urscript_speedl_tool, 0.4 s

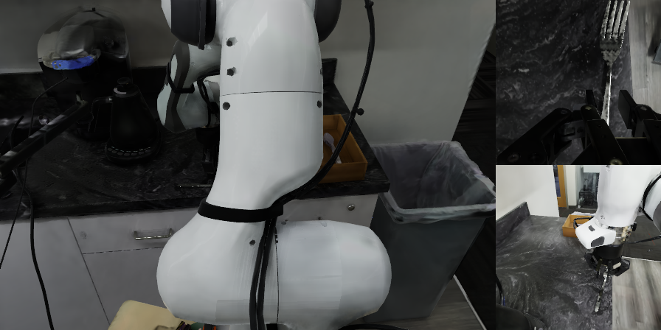R -97 720 866, 0 100 1, -8 1 -100, 30. Camera 976, 0 63 78, 100 0 0

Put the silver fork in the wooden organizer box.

speedl(in_tool([0.001, 0.001, 0.002, 0.00, 0.00, 0.00]), a=5)
rq_move(167)
